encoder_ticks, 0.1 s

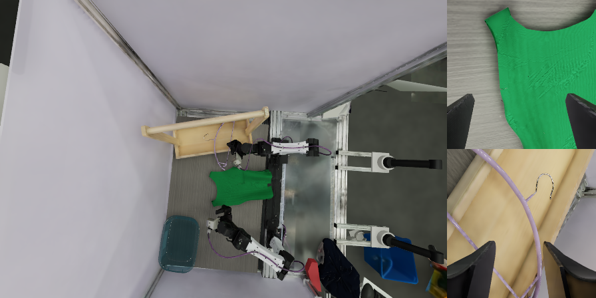R joints 3 65 46 -16 -4 -58, 351 -300 184, 81 13 -57, 55 -49 68, 46. L joints -25 96 86 -45 -2 -29, 371 120 184, 53 -21 -82, 1 -97 25, 81. Camera 388 -219 1258, 0 -6 -100, -100 -7 0
2087,2788,2570,1870,1999,1385,46,1767,3137,3023,1540,2021,1714,81

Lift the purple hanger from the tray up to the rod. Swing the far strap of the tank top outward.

2077,2843,2549,1941,2011,1266,45,1760,3213,3069,1525,1972,1704,80
